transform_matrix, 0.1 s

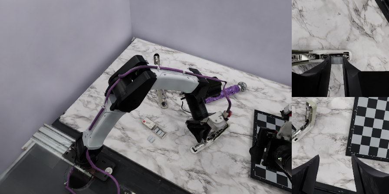R 234 -209 195, 71 20 -68, 27 -96 1, 59. L 261 -46 69, -48 -64 -60, -84 53 11, 21. Camera -111 -6 726, 54 29 -79, 47 -88 -1
right matrix: 0.652 0.271 0.708 0.234 0.188 -0.962 0.196 -0.209 0.735 0.005 -0.678 0.195; gripper: 0.059
left matrix: -0.248 -0.844 -0.476 0.261 -0.561 0.526 -0.639 -0.046 0.790 0.109 -0.604 0.069; gripper: 0.021

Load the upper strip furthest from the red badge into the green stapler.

right matrix: 0.651 0.272 0.708 0.235 0.187 -0.962 0.197 -0.209 0.735 0.005 -0.678 0.196; gripper: 0.060
left matrix: -0.237 -0.844 -0.481 0.256 -0.572 0.521 -0.633 -0.050 0.785 0.124 -0.606 0.057; gripper: 0.015
